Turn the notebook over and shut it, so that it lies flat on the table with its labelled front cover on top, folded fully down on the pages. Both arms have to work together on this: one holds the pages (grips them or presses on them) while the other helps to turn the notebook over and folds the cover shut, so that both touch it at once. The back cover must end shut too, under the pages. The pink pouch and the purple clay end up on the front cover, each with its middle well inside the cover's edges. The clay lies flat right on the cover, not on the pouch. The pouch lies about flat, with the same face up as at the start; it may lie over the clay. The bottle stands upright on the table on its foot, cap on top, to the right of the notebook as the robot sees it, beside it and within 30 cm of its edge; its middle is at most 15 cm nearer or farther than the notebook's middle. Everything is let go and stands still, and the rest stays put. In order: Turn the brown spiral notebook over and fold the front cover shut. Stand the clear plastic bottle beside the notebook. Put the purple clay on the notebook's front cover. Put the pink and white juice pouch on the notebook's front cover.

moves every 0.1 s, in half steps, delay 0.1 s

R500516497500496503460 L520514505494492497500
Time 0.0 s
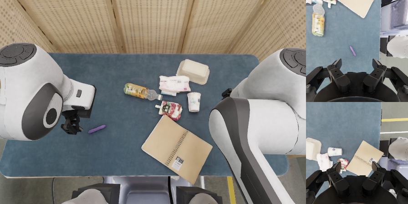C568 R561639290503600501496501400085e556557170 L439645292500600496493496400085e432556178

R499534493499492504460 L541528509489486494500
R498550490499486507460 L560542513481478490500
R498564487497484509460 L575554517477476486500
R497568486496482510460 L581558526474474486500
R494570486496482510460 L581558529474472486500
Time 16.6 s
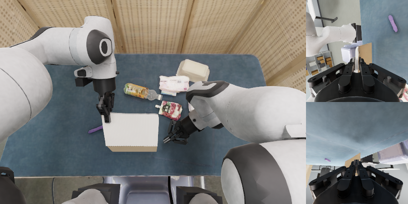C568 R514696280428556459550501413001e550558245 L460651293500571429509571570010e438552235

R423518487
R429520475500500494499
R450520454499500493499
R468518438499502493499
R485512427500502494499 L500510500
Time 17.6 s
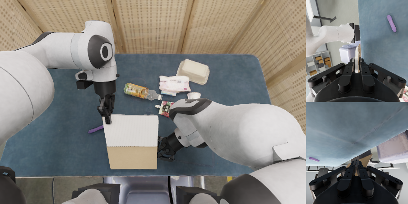C568 R501699259429556457550498414001e548555238 L459656292501572430508569572010e438552236

R495506459 L501570504
R495506473 L501580507
R496506482 L501590507
R496504496 L503592506
R490498507 L501598507
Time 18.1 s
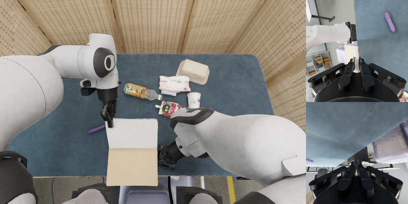C568 R503700253430557458550497413001e549554235 L459668292501571430509570571010e438554241

R486492526 L503600508
R483488537 L504604507
R484486554 L506598508
R488488564 L504586504
R494492578 L504566504
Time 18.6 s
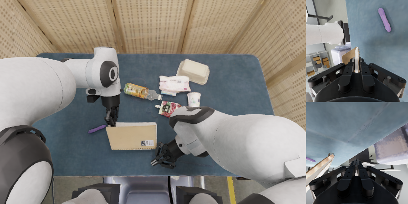C568 R501699258429558460550501413001e549554235 L459684292502572430509569571010e439557249

R502498589 L504550504
R510506588494500500499 L506534506
R514516583493498499499 L504524507
R516524566491498497499 L504516507
R515528554490496496499 L504512507
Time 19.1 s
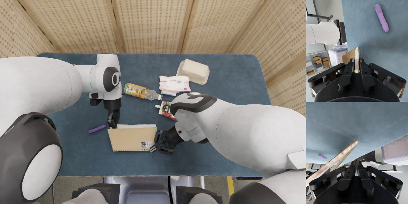C568 R501696272428558463548504413001e549554237 L459690292502571430508570571010e440560253

R517498539490496496499 L503520514496504501514
R523466536493498496499 L503526517492504503500
R527440538493500496499 L503530523489504503500
R520432548496506493540 L503540537486504503500
R512432556497512489540 L501548548486504503493
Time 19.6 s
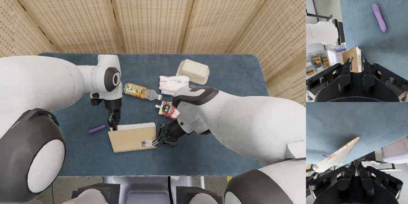C568 R504692278429558461549501413001e550555237 L459693293502571429508570570024e440562257

R501452568498518484540 L499548552492504503500
R494474575500522480540 L496546550494504503500
R491496584500524475540 L494552550499504504505
R485508586498524473540 L494560550501506504506
R476514588498526473528 L491566550504506504505
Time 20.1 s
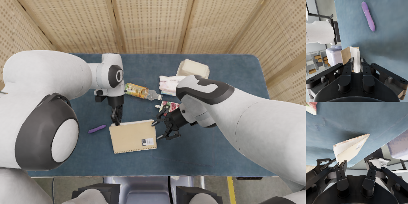C568 R505684290429564471536498407060e553552231 L460699299503569428508572569020e441568265

R470516591500526475516 L491570547504506504500
R467518594500528475500 L491554552503506503500
R466520595500528475500 L489538560501508504500
R467524597498530476500 L490520574500508503500
R466528598498530476500 L488506584500508503500
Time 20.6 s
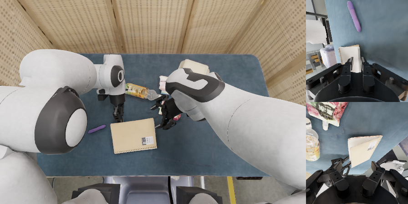C568 R501683307437576485517495402082e551553232 L461708307504571430507570571022e442574270

R467530599498530476500 L478480560506504506524
R466530601498530476500 L468462533511500508524
R466532601500528475500 L452464501523492514523
R469532601498528473500 L442466479533486515512
R470532599498526473500 L433472460541480518500
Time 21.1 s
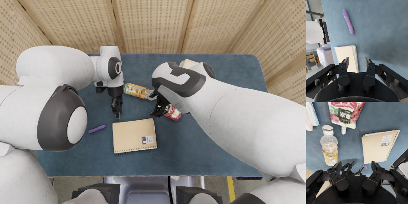C568 R498684321444583497499495400082e547554236 L458704315506576435504565576046e441573269

R470532599498526473500 L431474444544476518500
R470532599500528472500 L431474439545474519500
R470532602500528472500 L434476439545472519500
R470532602500528472500 L437478441545472516500
R473530599501526473500 L440480447543474516500
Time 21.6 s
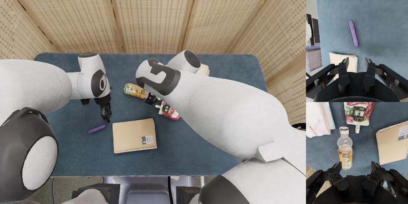C568 R494684338458591506477496403082e540559242 L445701309507592463484538591046e437558250

R480530581501518479500 L456482457531482514500
R485530555501510484500 L459484462530484512500
R491528535503504489500 L459486471528486514500
R496524524501502490500 L456488474528486514500
R496520518500502492500 L466490478521492512500
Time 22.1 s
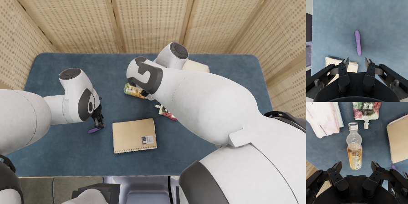C568 R492686346464593510470498405082e536562246 L438699303506598483470518593046e434552235

R495518517501500493500 L470488479517494511500
R493518516501500493500 L473488485516494510500
R493518513501500493500 L473488488516494510500
R494516511 L473490488516494510500
R497510509 L474490486516494510500
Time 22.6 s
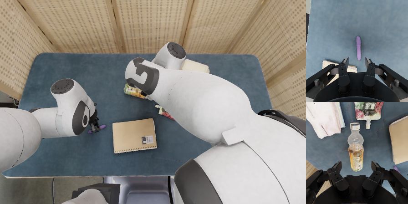C568 R491687347467594510470499405082e534563247 L435698301504600492464509593046e433550228

R501504504 L474490486514494508500
R504498501 L479490488513496507500
R504494499 L484492490510498507500
R503494497 L489492494506500506500
R501494496 L491494497504502504500
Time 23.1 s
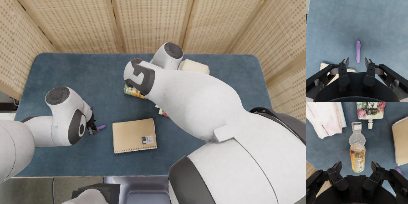C568 R491689349468594510469500405082e533564249 L432697299502600499460502592046e432549223

R500494494 L493494499503502506500
R500494494 L492496500
R500494494 L494496500
R500494494 L496496499
R500494494
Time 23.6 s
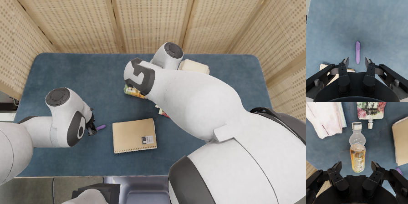C568 R491689349468594511469500405082e533564248 L431697299500600500460500592046e432549222

R500496494
R501498493
R501502493
R501502493
R501502493
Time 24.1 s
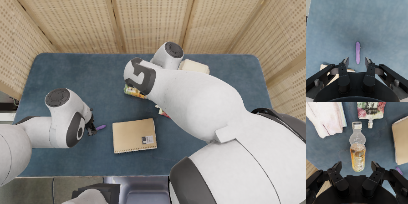C568 R491688349468594511469500405082e533564248 L431696298500600500461500592046e432549221

R501500496
hold
hold
hold
hold
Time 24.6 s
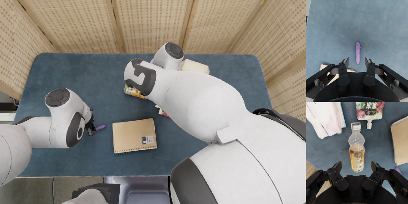C568 R491688348468594510469500405082e533564248 L431696298500600500461500592046e432549221

hold
hold
R489526503500496500500 L497522503
R479550504500494500500 L494542503
R472572509500492500500 L492560503
R470588516500492500500 L490574502
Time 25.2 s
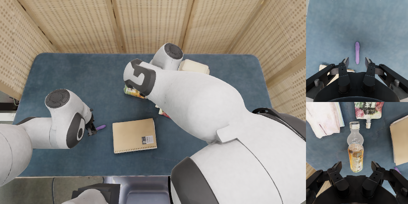C568 R490690347468594509470499404082e533564249 L430698299500600502461498592046e432549223

R476576524 L492566503
R476572533 L493558504
R476562536506500503500 L496546507
R475556534506500503500 L497536511
R476550533506500503500 L497530514
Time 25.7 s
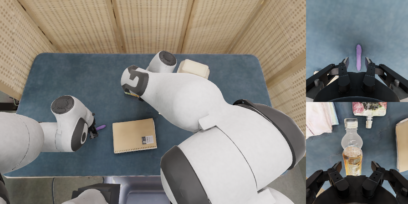C568 R487702346469595507473498404082e529570254 L430707297499600501460499592046e432551233

R478544531506500503500 L497528514
R481540531506500503500 L499526516
R483538528504500504500 L499526516
R483536528504500504500 L499526516
R485536527506500503500 L499528516
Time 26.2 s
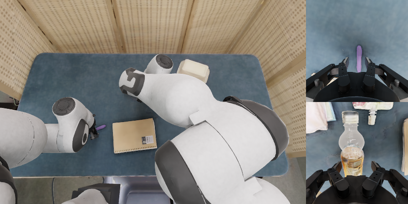C568 R485706347469595506473498404082e528573257 L429709297499600501460498592046e432552236

R485534527506500503500 L500528517
R486530526506500503500 L500526517
R488524524506500503500 L502526516
R489520526506500503500 L502522516e519514538
R492518526506500503500 L502520516e517512534
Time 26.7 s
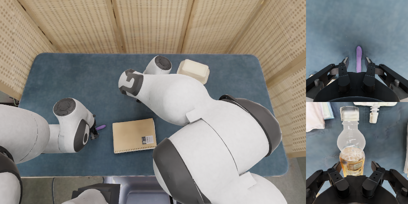C568 R484708347469595507473498404082e527575258 L429710297499600501459499591046e433553239

R492518526504500504500 L503518514
R492518523 L504516516
R493518521 L503516517
R495514514 L500514514
R494508509 L499512510
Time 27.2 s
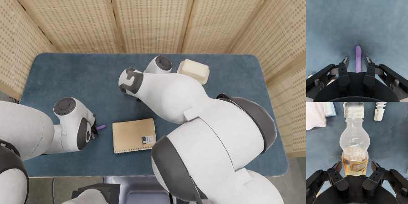C568 R483711350467594508473499404082e526576260 L429712298500600501461499592046e434554241

R497502503 L499508504
R499496499
R500492497
R501492496 L501494499
R501494496 L501494499
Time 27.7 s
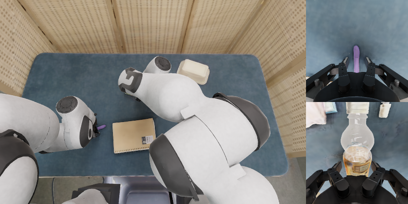C568 R483711351467594509473499404082e525578261 L429713299499600500461500592046e435555244

R501494496 L501494499
R501494496 L501494499
R501494496 L501494499
R503494494 L501494499
R503494494 L501494499
R503496494 L501494499
R504498493 L503494497
R504500493 L501494496
R504502493 L501496496
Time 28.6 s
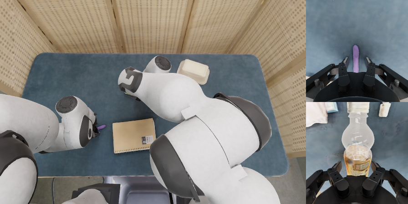C568 R483711351467594509473500404082e526577260 L429713300499600500461499592046e435555243

R501502496 L501498493
R501500499 L500500492
L500502492
L501500493
hold
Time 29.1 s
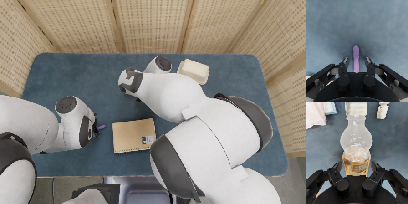C568 R483711350467594509473499404082e526577260 L429713299499600500461500592046e435554243

hold
hold
hold
hold
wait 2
R500500500500500500460 L500502500500500500460
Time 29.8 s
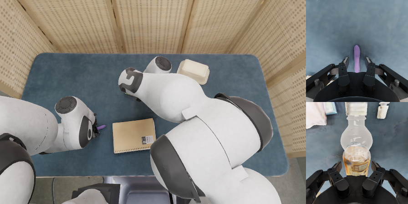C568 R483711350467594509473499404082e526577260 L429712299500600500461500592046e435554242

R500500500500500500460 L500502500500500500460
R500500500500500500460 L500502500500500500460
R500500500500500500460 L500502500500500500469
R499502499500500500460 L499502501500500500483
R499502499500500500460 L499502501500500500489
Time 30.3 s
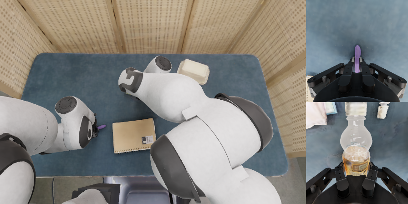C568 R483710350467594509473499404057e526577260 L429712299500600500461500592012e435554242

R499502499500500500460 L499502501500500500489
L499502501500500500489
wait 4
L499500501
R500500500
R500456500 L500458500
R501410499 L501416501
R511392491493506496490 L520406500500510500490
R524388479484514493490 L542406502503518500490
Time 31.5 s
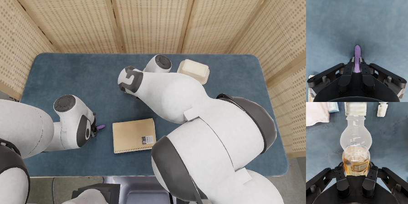C568 R482704351466594509473499404057e527574258 L429707299500600498463501593012e434553237

R541414464474522489490 L565434499504528501490
R550444454469528486490 L579464491504534504490
R559470448463534483490 L585488485503538506490
R563486450462536482490 L586500483501542507490
R562490451460538481490 L583502489501544507490
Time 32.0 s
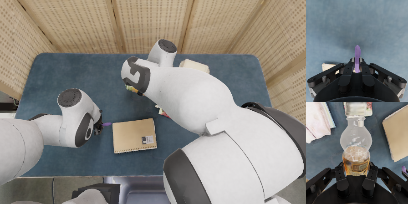C568 R490692343471596495459483411057e531567251 L442699299500600501483499599012e433549225

R562490454460538481490 L581502492501544507490
R560486455460538481490 L576500496501546507490
R559482457460538481490 L576502499501546507490
R558478461460538481490 L578502503501546507490
R558478464462538479490 L579502508501546507490
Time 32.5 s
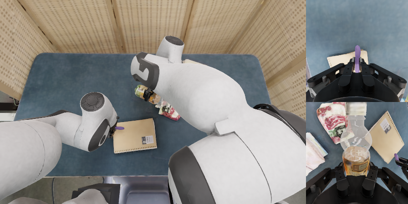C568 R500692333475594475438465429057e534566251 L458699296499600501510499599012e436549225

R559478468462538479490 L579504510501548507490
R562480468462538479490 L579506510501548507490
R563480470462536479490 L579508510502546510490
R565484471460536478490 L581510512502546510490
R565486471460536478490 L584510512500546508490
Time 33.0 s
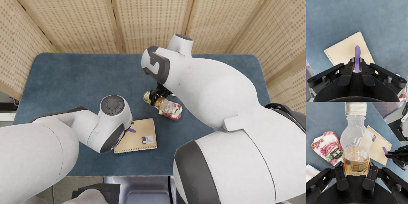C568 R509689323474587457423455455057e536566252 L473698295498600504538497593012e440550226

R566490472459536476490 L584510512500546508490
R566496475459536476490 L581514512500546508490
R566502475459536476490 L578516512500544508490
R565506477459536476490 L561534512500536508490
R563506475456536476490 L545550514501526507490
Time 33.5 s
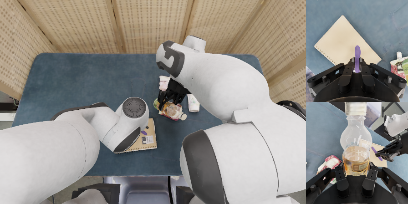C568 R520687314470576442412454485057e539567255 L487698295497600505561498579012e445551230

R561508475456536476490 L526556514501516507490
R559508477457538478490 L516554515501510504490
R556510480457538478490 L512544517
R555510478457538481490 L509534517
R553510477457538481490 L507522518
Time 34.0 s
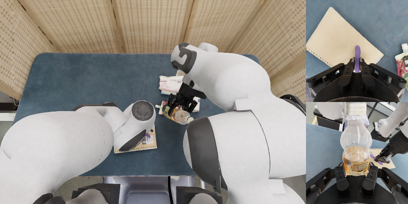C568 R530688306464563432409462513057e541570260 L490705294496600504566500575012e449554236

R555510478456540479490 L507516518
R555510478456540479490 L506512517506500503514
R555510478456538479490 L506512517506500503510
R555510475456538479490 L507510515506498503525
R555512475456538479490 L509508514504498501517
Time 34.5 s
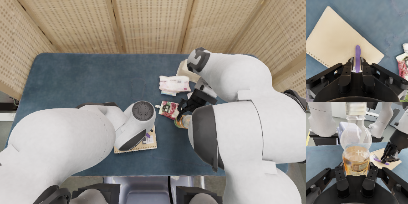C568 R540690298451546426413478544057e546575266 L490707295496600504567500574023e450554238

R552512475457536481490 L512478517503496503513
R549510475459534482490 L512448520503494503500
R541508481466528483490 L512438520503494503500
R525506491477520486490 L520436531503486500510
R513502501484512487490 L527444544501480499510
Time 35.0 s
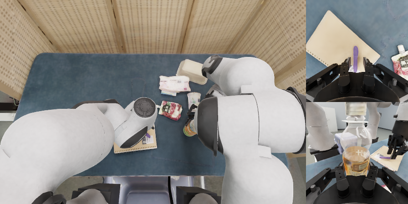C568 R549691292440534428422494562057e550580271 L491701298495600505565500576037e449553236

R504498507490506490490 L535464556500474497510
R502496510491504492490 L540480567499470499500
R502498510493504490490 L545496574497464497500
R503498511493504490490 L548508580496462499500
R504500510494502492490 L549518584496460499500
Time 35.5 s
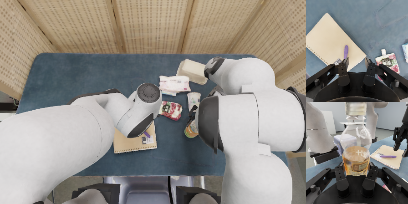C568 R549691292439533428423497564057e550580271 L497694308498600504552497585046e449554236

R504500510497500494490 L549522587496460499500
R504502507 L546522584496462499500
R501504504 L541518579496466499500
R501506501 L533516569496470501500
R500504500 L522512549496478501500
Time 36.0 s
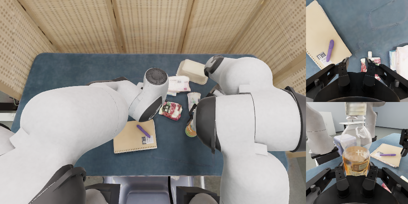C568 R549691293440534428423500564057e549581272 L505696320500600502536498593046e453558244

L519510541499480501500
L517510537499482501500
L515508534499482501500
L515508534499482501500
L512508534499484501500e531518514
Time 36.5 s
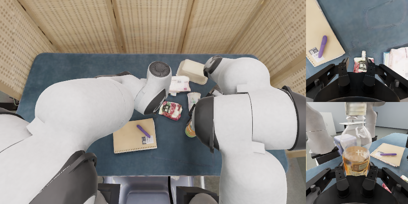C568 R549692293440534427423501564057e549582272 L508696324501600501529499596046e456560248

L512508534500484503500e533518512
L513508532499486504500
L516508527499490504500
L513508521499492504500
L510508518500492503500
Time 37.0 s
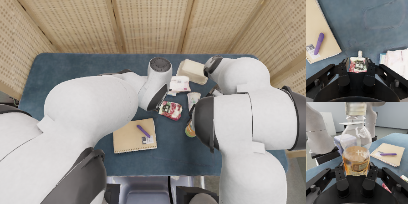C568 R549692293440534427423501564058e549582272 L509696328502600500524500597046e458562249

L506508514501494504500
L506508511501494504500
L506506511501494504500
L506506511501494504500
L506506508
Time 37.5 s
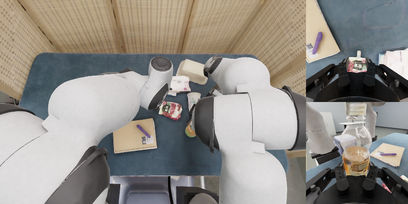C568 R549691293440534427423501564058e549582272 L509696329501600500522500598046e459562250

L503504506
L499502504
L496498501
L494496500
L494496500
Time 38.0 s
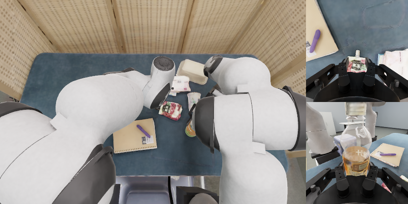C568 R549691293440534428423500564058e549581272 L510697330500600500520500598046e461564251

L496496499
L496496499
L496496499
L496496499
L496496499
L497496497
L497496497
L497496497
L497496497
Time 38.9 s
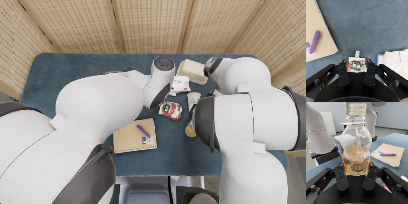C568 R549691293440534428423500564058e549581272 L510697330500600500521500598046e460563251

L497498497
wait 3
L497500497
R500508500 L496520499
R500516500 L494538500
R500522500499500499490 L493556504499498499500
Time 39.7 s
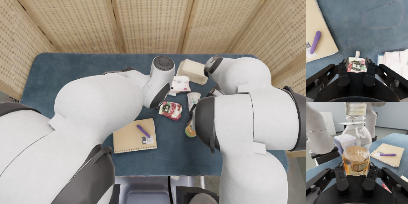C568 R549691293440534428423500564058e549581272 L509698329499600500520500598046e461564251

R500528500 L496570510
R501534501 L502574513e541538529
R503538503 L509572511e546540528
R503536503 L514560511
R503532506 L520550511
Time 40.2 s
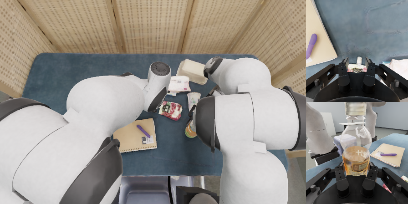C568 R549693292440533428423500564058e549582272 L506707329498600499518501598046e463567254

R503526506500500497527 L521538512503502494500
R501524507500500497527 L519530515503502494500
R503522508500500497527 L519524515503502494500
R503522508500500497521 L517522514e535520501
R501520507500500497508 L517520514e538520498
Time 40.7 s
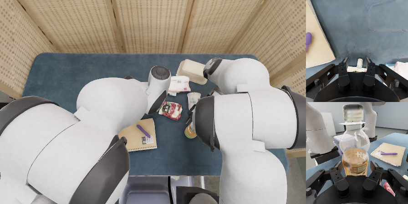C568 R549694292440533428423501564080e549582273 L506710329498600500518501598046e465568255

R501514507 L517520514
R516498524 L519518513
R529482539 L517518514
R539470549 L514516514
R540462548 L510514513
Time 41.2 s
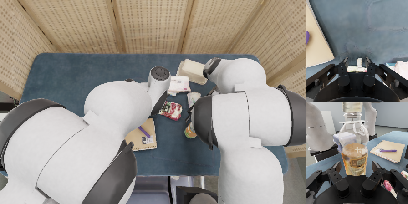C568 R550696295440535428424501564084e550585274 L507711329499600500519500598046e468569254

R539462538 L507508510
R529472522493498499500 L506502506
R523476514491496497500 L503498503e513502493
R519478510490496496500 L501494499e511500489
R517478508490494496500 L499496496
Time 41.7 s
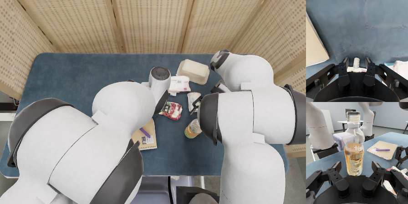C568 R556692302438535430425498566084e554587276 L508713331501600501519499598046e470571255

R519476510491496494500 L499498493
R520474508493496496500 L497500494
R523474508493496496500 L494500494
R521472507491496494500 L496500496
R520476503491496494500 L497500497
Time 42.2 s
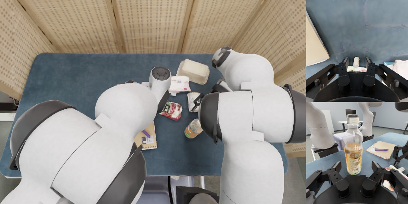C568 R557691305438535430425497566084e555588277 L508713331500600501519499598046e471571254

R516480498491494494500
R513482493491494494500
R511482491491494494500
R508482491491494494500
R508482491491496494500
